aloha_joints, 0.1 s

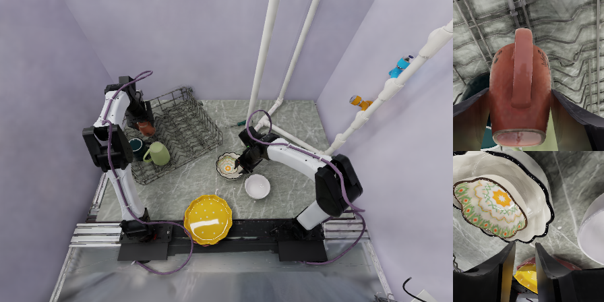R joints 36 93 63 -43 -2 82, 249 -70 88, 20 20 -96, -68 -67 -29, 22. L joints 8 126 117 -64 0 -8, 464 371 120, 30 5 -95, 28 -96 4, 64. Camera -123 6 855, 52 -2 -86, -1 -100 2
[0.147, 2.205, 2.051, -1.112, -0.001, -0.138, 0.72, 0.625, 1.628, 1.095, -0.756, -0.043, 1.422, 0.25]

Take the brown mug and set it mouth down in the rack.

[0.142, 2.310, 2.129, -1.174, 0.000, -0.144, 0.26, 0.644, 1.714, 1.049, -0.632, -0.043, 1.460, 0.24]
